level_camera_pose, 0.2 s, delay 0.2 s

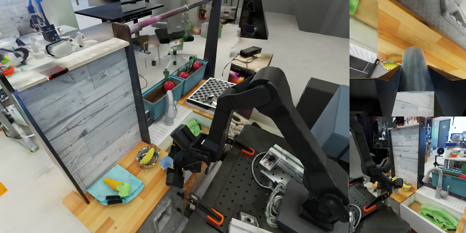R -30 617 428, -58 77 28, -15 23 -96, 42. Camera 676, 0 65 76, 100 0 0
R493654357442577528485523404042

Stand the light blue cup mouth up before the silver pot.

R494659358442577526460500409041
